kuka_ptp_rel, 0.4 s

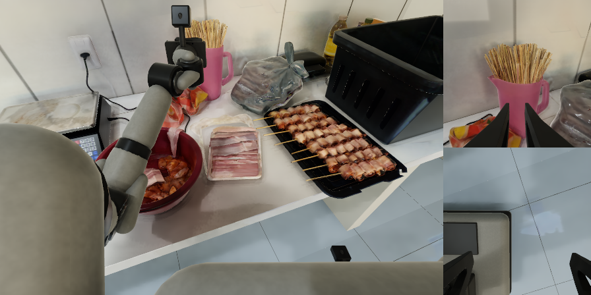R joints 47 31 9 -119 17 49 -1, 236 -282 -252, 29 -1 -96, 0 -100 1, 89. L joints -23 17 -12 -106 30 29 19, 719 148 303, 100 -7 -5, -7 -100 0, 15. Torso joints 687. Base. Camera 66 60 541, 70 1 -71, 0 -100 -1

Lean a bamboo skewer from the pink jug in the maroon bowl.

L: GRIP(14.3)
SET_base({forward 19.4, left -1.4, turn_left 0.00})
